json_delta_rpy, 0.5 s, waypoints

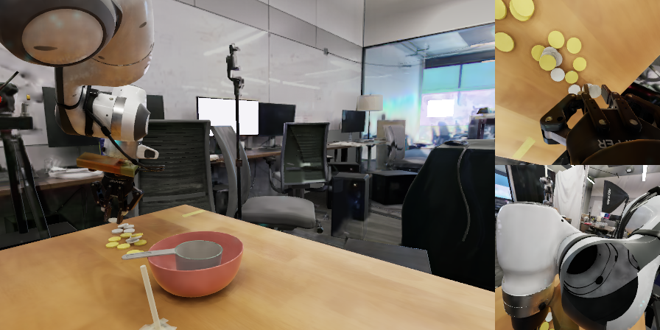R 527 430 45, -14 15 -98, -68 70 20, 27. Camera 260 -366 285, 69 71 -14, 72 -69 -2

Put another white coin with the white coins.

{"arm": {"position": {"x": 0.0, "y": 8.3, "z": -17.6}, "rotation": {"roll": 1.5, "pitch": 3.9, "yaw": 1.1}, "grip": 0.47}}
